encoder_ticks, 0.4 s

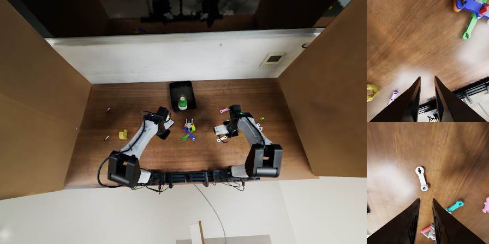R joints -3 92 58 -57 0 -100, 261 -263 78, -1 0 -100, 99 14 -1, 23. L joints -20 91 65 -63 0 16, 258 156 111, 0 0 -100, -58 -81 0, 26. Camera 28 26 910, 37 0 -93, -4 -100 -1
2013,3095,2706,1405,2052,909,23,1824,3081,2786,1331,2044,2232,26

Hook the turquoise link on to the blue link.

1896,3187,2836,1380,2050,1018,22,1824,3081,2786,1331,2044,2232,27
